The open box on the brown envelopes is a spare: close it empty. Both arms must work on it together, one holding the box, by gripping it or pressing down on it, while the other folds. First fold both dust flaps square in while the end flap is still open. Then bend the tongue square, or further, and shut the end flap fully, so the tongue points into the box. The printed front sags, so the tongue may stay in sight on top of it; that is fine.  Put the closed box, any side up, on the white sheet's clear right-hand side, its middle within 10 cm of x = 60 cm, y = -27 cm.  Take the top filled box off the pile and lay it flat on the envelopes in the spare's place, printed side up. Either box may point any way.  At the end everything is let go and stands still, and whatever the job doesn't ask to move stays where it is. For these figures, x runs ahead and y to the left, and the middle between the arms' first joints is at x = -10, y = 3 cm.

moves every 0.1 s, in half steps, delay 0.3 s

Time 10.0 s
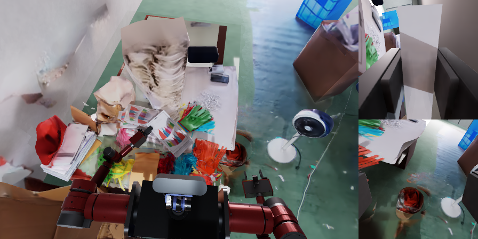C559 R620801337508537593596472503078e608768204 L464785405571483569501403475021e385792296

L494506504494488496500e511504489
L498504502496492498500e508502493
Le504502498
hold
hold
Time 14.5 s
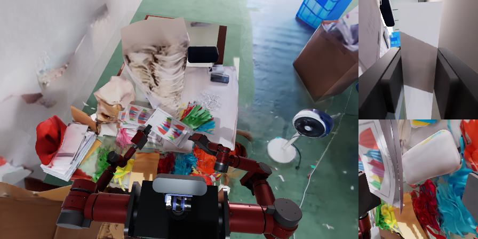C559 R531779377457576549570562465078e617760325 L462787408556485581499401483021e390794292

R506502520
R508502521
R510502523504500498500e489512493
R512502525e485514491
R506504522
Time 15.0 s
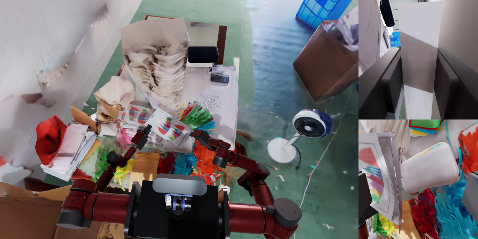C559 R534780384459576550572561466078e615762324 L462787408556485581499401483021e390794292

R510502525502500498500
R510502525
R508502519e486508497
R510502521502500498500e484510495
R506506522
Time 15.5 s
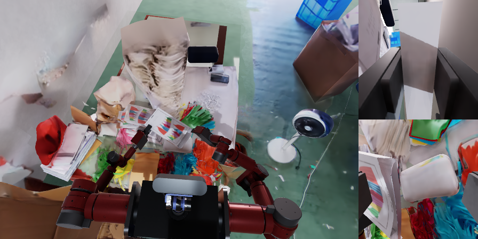C559 R537781390460576552573561467078e614763323 L462787408556485581499401483021e390794292

R508506525502500498500
R510504525504500496500
R510504525
R510504525502500498500e486506497
R507502515e481510493
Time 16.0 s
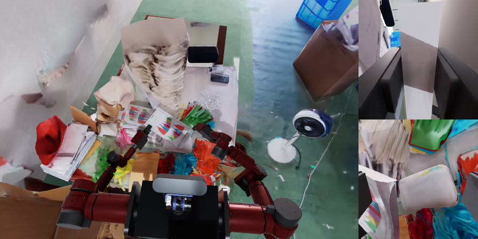C559 R539782397462575554574560468078e612763323 L462787408556485581499401483021e390794292

R496512506
R497522510
R499526512
R499522510
R492514495
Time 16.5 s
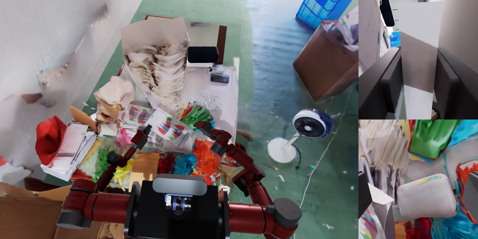C559 R541784402463575555574559469078e610764323 L462787408556485581499401483021e390794292

R484508481e481518485
R480508477e477520484
R483506485
R483506487
R479508486
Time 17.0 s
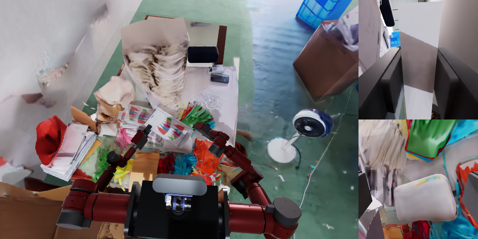C559 R539788402464575555575559469078e607766321 L462787408556485581499401483021e390794292

R477510484
R485506491
R489504491
R489504487
R494478470
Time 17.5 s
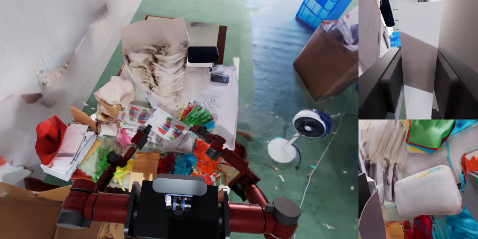C559 R535790398463575555575559469078e604768319 L462787408556485581499401483021e390794292

R501454458e492504497
R491470467e487508493
R482496473
R482506475498500502500
R482506477
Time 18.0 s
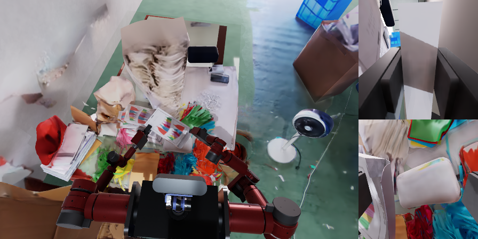C559 R533785392464575555575559469078e603770318 L462787408556485581499401483021e390794292

R484506477498500502500
R484506475
R486504481
R486504481498498500500
R484506477496498502500
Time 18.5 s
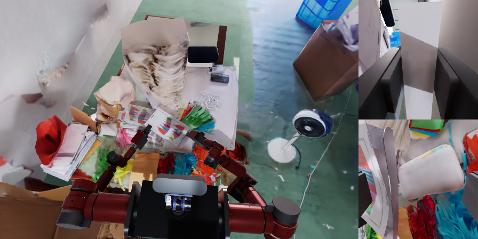C559 R530785386463575554574560468078e600772316 L462787408556485581499401483021e390794292

R482506477
R482506477
R482504475498500502500
R484504475
R486504481
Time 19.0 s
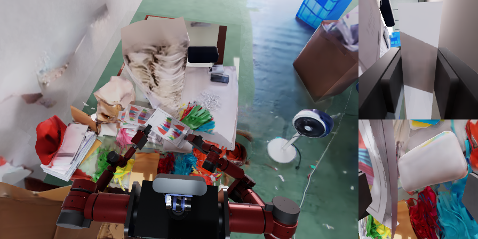C559 R525787380461576552573560467078e598774313 L462787408556485581499401483021e390794292

R486504481498500500500
R484506479
R482506477498500502500
R484506475
R484504475496498502500
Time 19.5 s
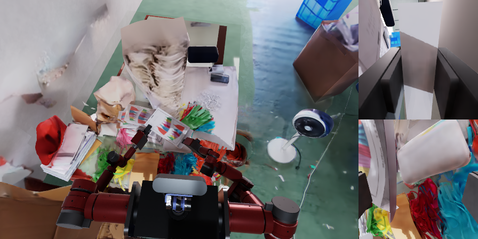C559 R522788374461576552573560466078e596775311 L462787408556485581499401483021e390794292

R482504475
R487504483
R487506483
R484508479498500502500
R482510477
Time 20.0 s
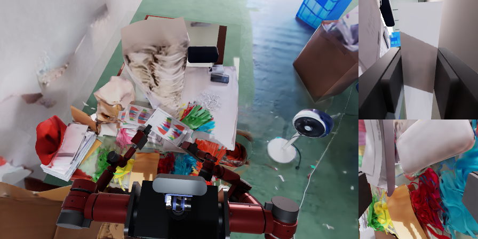C559 R518789369460577550572560465078e593777309 L462787408556485581499401483021e390794292

R484510477
R484508477496500500500
R486506481
R489514493
R492524501
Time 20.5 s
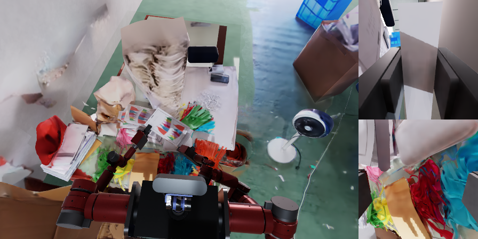C559 R514792363459577549571560464078e591778306 L462787408556485581499401483021e390794292

R494528502
R496522502
R505510512
R512500521
R514496525
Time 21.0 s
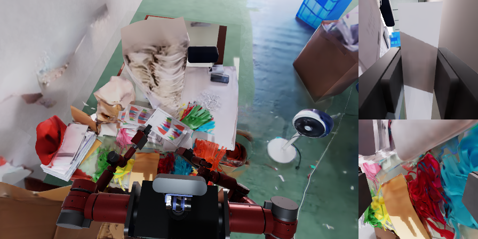C559 R511796362459577548571560464078e591779304 L462787408556485581499401483021e390794292

R509496517
R507498517
R508498523
R508496527
R505498516
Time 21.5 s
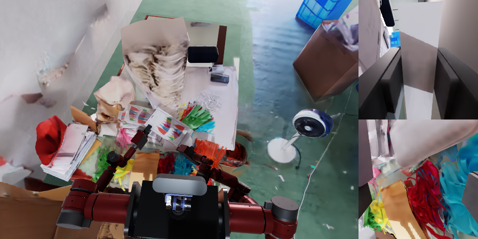C559 R514797366459578548571560464078e592779306 L462787408556485581499401483021e390794292

R507498511
R509496513
R519470507
R528444496
R537442507504498504500e528486524
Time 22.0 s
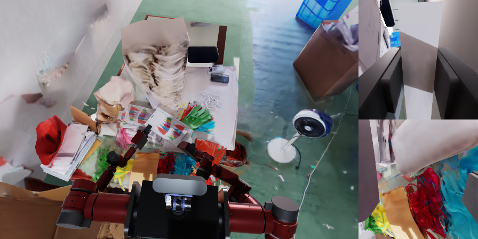C559 R515796371459578548571560464078e593777308 L462787408556485581499401483021e390794292

R544448519507498508500e540488521
R552450524504500506500
R550450522504498506500
R529470514
R508492505
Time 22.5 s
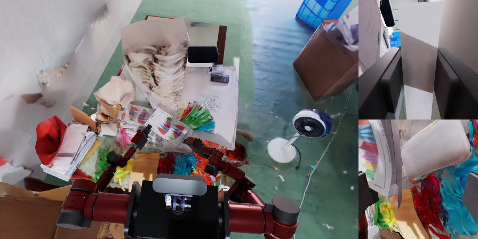C559 R525783374456575549570563465078e599774313 L462787408556485581499401483021e390794292

hold
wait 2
R494502500502500502495
R488504501504498506495
R490506499502498506490
R492506499502500504490
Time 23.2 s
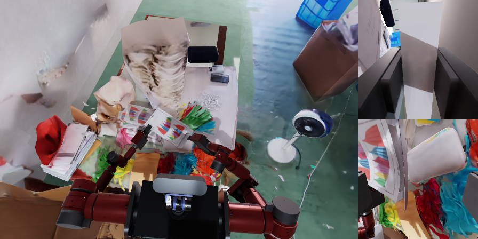C559 R530778376454574550569565467078e603773315 L462787408556485581499401483021e390794292

R490506499502498504490
R490506499502498506490
R492506501502500504490
R494506498502500502490
R494504498502498504490
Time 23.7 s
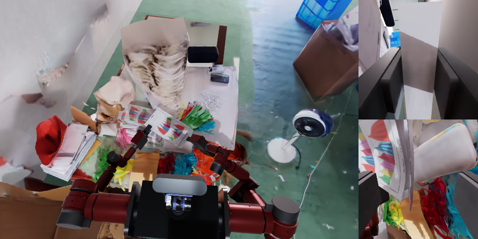C559 R527779376450570552566569470062e603775312 L462787408556485581499401483021e390794292

R494504498502498504490
R496504500502500502490
R494502500502500502490
R496502498502500502490
R498504498500500502490
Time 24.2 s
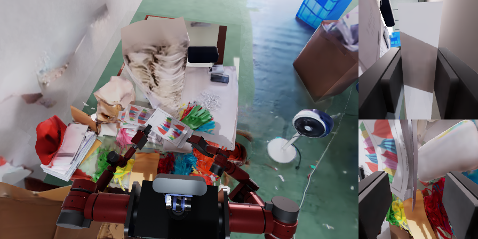C559 R525780376447566553563572473044e604778310 L462787408556485581499401483021e390794292

R496504500500500502490
R496502500500500502490
R496502498502498502490
R496502500502498502490
R496504500500500502491
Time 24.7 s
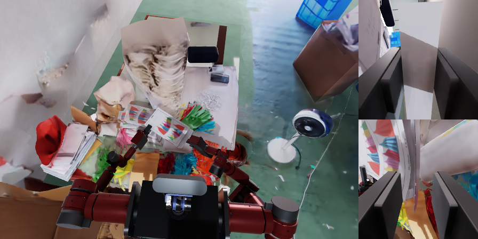C559 R523781376446565554562574474023e604779308 L462787408556485581499401483021e390794292

R496504500500500502493
R496502498502500502495
R496502498502500502495
R498504500
R500502500
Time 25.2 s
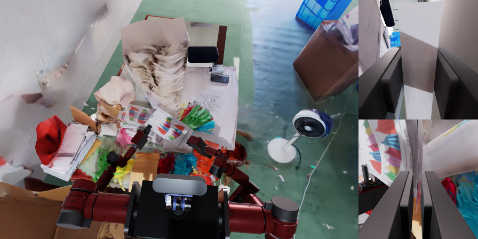C559 R522781376444563554561575475006e604779307 L462787408556485581499401483021e390794292

hold
hold
R500500500500500502505
R492508507
R487516513
R485516513
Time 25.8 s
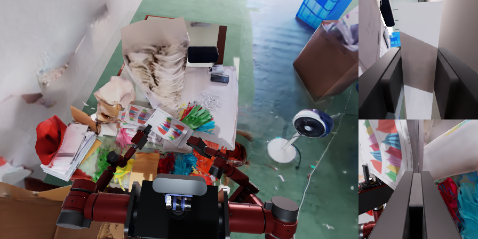C559 R522781376443562555560576476000e604780307 L462787408556485581499401483021e390794292

R485506511
R483496511
R479494512
R479496512
R483500511
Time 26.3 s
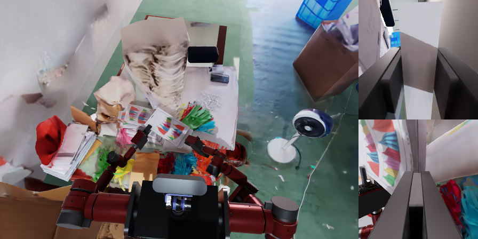C559 R519784379443562555560576476000e603780307 L462787408556485581499401483021e390794292

R485502511
R490502507
R496500502
R508498493505498508500
R517496487511496515500
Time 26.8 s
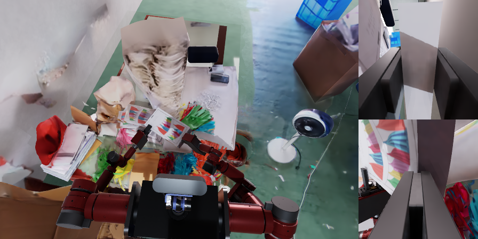C559 R514784382443562555560576476000e600778308 L462787408556485581499401483021e390794292

R525500484511496515500
R517504489505498508500
R513512493505500508500
R515516493509498511500
R519526492507498513500
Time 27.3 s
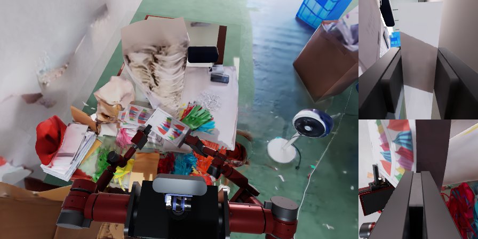C559 R517783380437552557553583483000e605783302 L462787408556485581499401483021e390794292

R521526492507498513500
R517522493505498510500
R510526499502498506500
R502526506504498506500
R502530506505500508500
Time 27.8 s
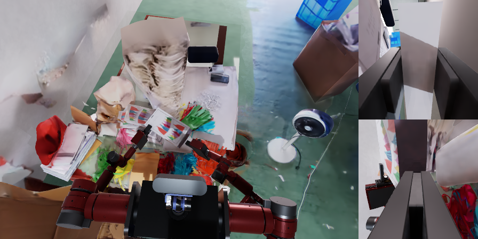C559 R521787378430540559544589491000e612788293 L462787408556485581499401483021e390794292

R502530504505498508500
R502530504505498508500
R502530506504500506500
R502526504504500506500
R491514509509496511500
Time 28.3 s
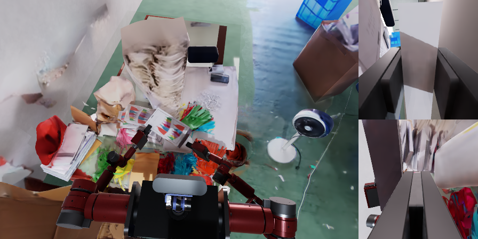C559 R521793379426532559537593496000e616789288 L462787408556485581499401483021e390794292

R481506516511494517500
R487504515511496515500
R489498511507500508500
R485494509502500504500
R486476501
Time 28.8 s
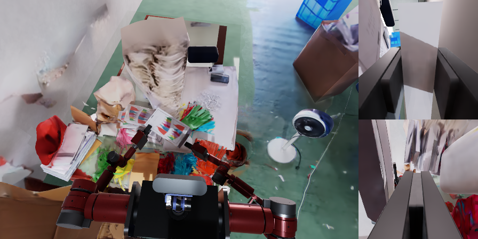C559 R519797382422518559526596505000e617789288 L462787408556485581499401483021e390794292

R494464496
R494468498
R490476501
R488484505
R487488507
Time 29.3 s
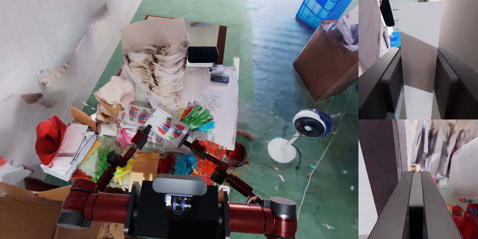C559 R516792383421516559524597506000e615789289 L462787408556485581499401483021e390794292

R492492505
R496496502
R508498493
R519498486
R521500486
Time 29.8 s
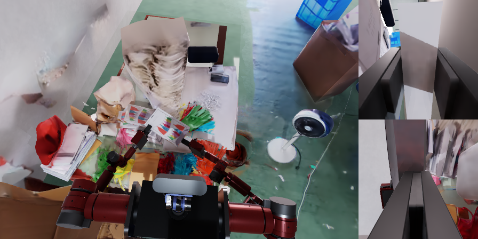C559 R514790384421515559524597506000e613789290 L462787408556485581499401483021e390794292

R526490496493502492520
R534482503489504485520
R537472507491504483527
R537472507489504483519
R537470507489506483525
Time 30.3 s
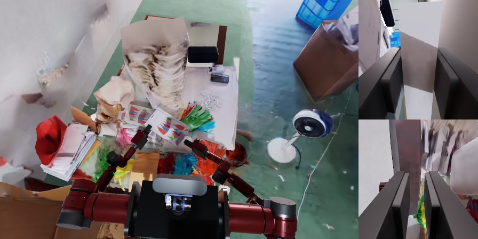C559 R519789382422521559528596503016e617788289 L462787408556485581499401483021e390794292

R537470507491506485519
R537470507491504485524
R537470507489504483519e520466551
R521478506495502492506
R504490504
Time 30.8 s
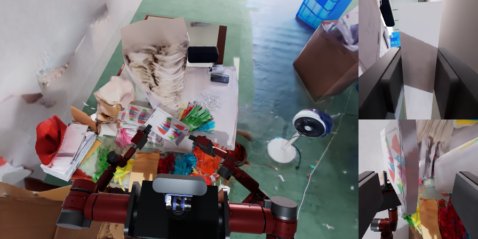C559 R528783383430539559543590491059e619785296 L462787408556485581499401483021e390794292

hold
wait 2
R496490504500492504500 L498496500500508498500
R495482510503486508500 L498492500500514498500
R501480516505486508500 L496492502500514498500
R501480514502484506500 L498490500500516498500
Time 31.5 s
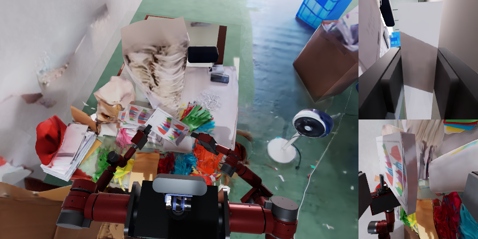C559 R532780384432547557549586487078e623780303 L462787408557485581498401483021e389794292

R503478514502484506500 L496490502502514498500
R505476514505486508500 L496490502502514498500
R501480512505486508500 L496490502500514496500
R497482508505484508500 L496490502500516496500
R486486503505486508500 L496492502500514498500
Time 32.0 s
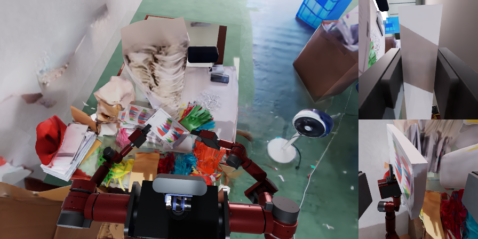C559 R531775386422541547544590495078e628775308 L462784408567484572494402483021e383791297

R478488500504488506500 L496492502500512498500
R482492497502490504500 L498494502500508498500
R482494497502492504500 L498494502500506500500
R476498496502492504500 L498494500500508498500
R472498496502490504500 L498494500500508498500
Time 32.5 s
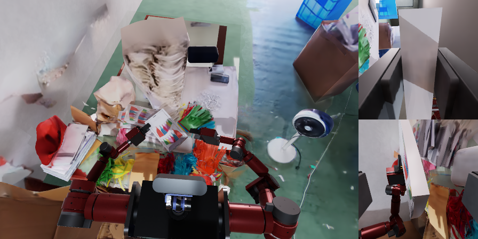C559 R528771387413533537537593505078e629771312 L462782408576481562489402484021e380788303

R474496496502492504500 L498494502500506498500
R476496496502494504500 L498494502500508498500
R474498496502492504500 L498496502500508498500
R472498496502492504500 L498494502500506500500
R470498496502492504500 L498494502500508500500
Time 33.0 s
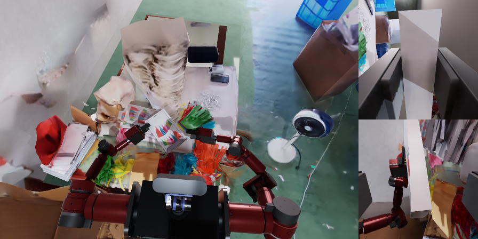C559 R522770386409529530534594510078e625771314 L462781407580480556486402485021e379787306

R472498496 L498496500500508498500
R476498498500504500500 L498496502
R478500496 L498496502500504498500
R479502494500502500500 L498496500
R482500497500504500500 L498496502500504500500
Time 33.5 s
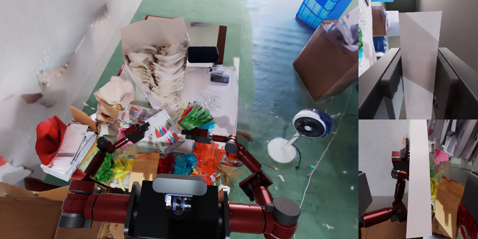C559 R515770385407527526531594513078e620770316 L461780407584479550484402486021e378785310

R482500497
R484500495500502500500 L498496502500504500500
R490500497
R492502499
R490502503
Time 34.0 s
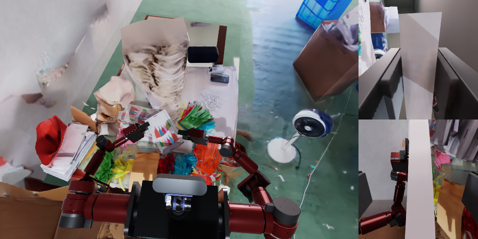C559 R510770384408527530532594512078e618771316 L461779407586479547483402487021e378784312

R490502503
R490502503
R490502503
R492500503
R494500502
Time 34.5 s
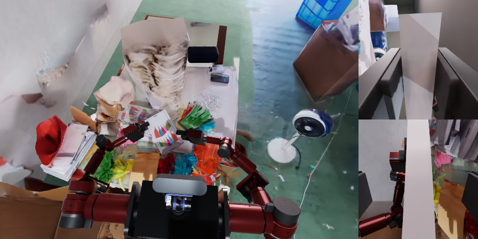C559 R507771384408527530532594512078e616771316 L461778407586479546483402487021e378783312

R494500502
R494500500
R494502500
R496502502
R496500502
